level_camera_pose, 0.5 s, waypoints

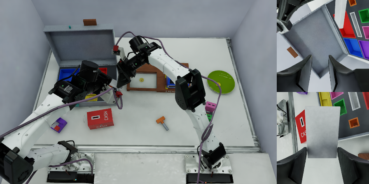R -88 826 518, -81 53 -25, 13 58 80, 59. L -175 713 487, 27 68 68, -45 71 -53, 31. Camera 976, 0 87 49, 100 0 0
R478706380419553475513558580059 L456678372527568568455571447031

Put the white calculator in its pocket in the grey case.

R474701378415543470505563577047 L457687371527571565453569445030
